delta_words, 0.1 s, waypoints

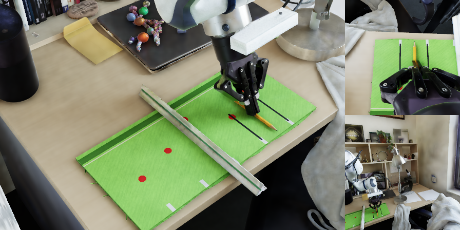R 149 680 683, 31 88 -36, -76 0 -65, 6. Camera 701, -1 71 70, 100 1 0

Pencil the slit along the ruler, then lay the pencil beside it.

R up 30 near 10 tipaway 4 tipleft 4 close 6
